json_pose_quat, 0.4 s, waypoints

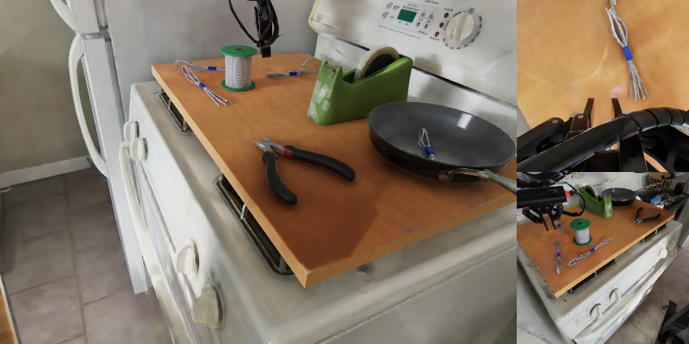R 743 268 113, 12 -8 -99, -57 -82 0, 23. Camera 175 -368 336, 55 62 -56, 77 -64 5
{"arm": {"position": [0.743, 0.268, 0.113], "rotation": [0.022, 0.952, -0.298, 0.071], "gripper": 0.023}}

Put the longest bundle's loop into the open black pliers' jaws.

{"arm": {"position": [0.667, 0.319, 0.114], "rotation": [0.022, 0.840, -0.542, 0.027], "gripper": 0.028}}
